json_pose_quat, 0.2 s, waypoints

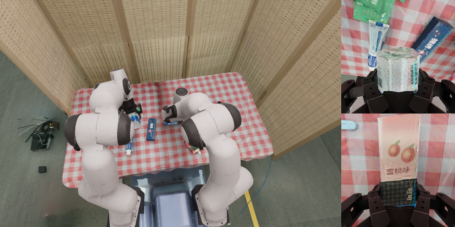R 507 -90 37, -1 1 -100, -99 -13 0, 51. L 450 200 157, -49 -18 -85, 33 -94 1, 64. Camera -96 -2 1202, 49 -3 -87, -4 -100 1
{"right": {"position": [0.507, -0.090, 0.037], "rotation": [0.001, -0.750, 0.661, 0.005], "gripper": 0.051}, "left": {"position": [0.450, 0.200, 0.157], "rotation": [0.052, 0.949, 0.158, -0.267], "gripper": 0.064}}

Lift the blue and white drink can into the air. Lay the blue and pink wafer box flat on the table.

{"right": {"position": [0.510, -0.088, 0.029], "rotation": [0.000, -0.739, 0.674, -0.001], "gripper": 0.011}, "left": {"position": [0.452, 0.172, 0.190], "rotation": [0.128, 0.873, 0.360, -0.302], "gripper": 0.024}}
